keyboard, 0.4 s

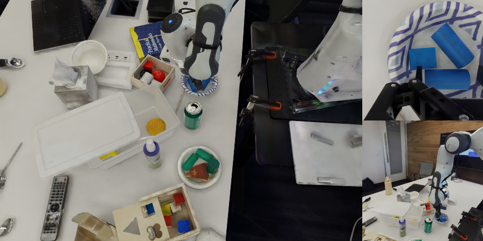R 64 856 611, 27 96 10, 37 -1 -93, 74. Camera 894, 0 89 45, 100 0 0

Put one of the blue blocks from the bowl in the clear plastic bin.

> x4
